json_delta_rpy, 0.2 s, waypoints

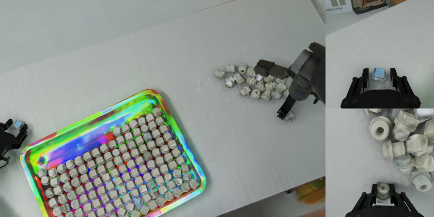R 459 -398 17, -9 -1 -100, 64 -76 -5, 22. L 546 392 31, 79 -44 -43, -49 -87 0, 41. Camera 108 33 1162, 35 -6 -94, -17 -99 0

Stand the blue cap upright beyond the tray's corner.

{"right": {"position": {"x": -0.2, "y": -0.2, "z": 0.1}, "grip": 0.00}, "left": {"position": {"x": -2.1, "y": 1.6, "z": 6.5}, "rotation": {"roll": 0.1, "pitch": 0.1, "yaw": 0.0}, "grip": 0.58}}
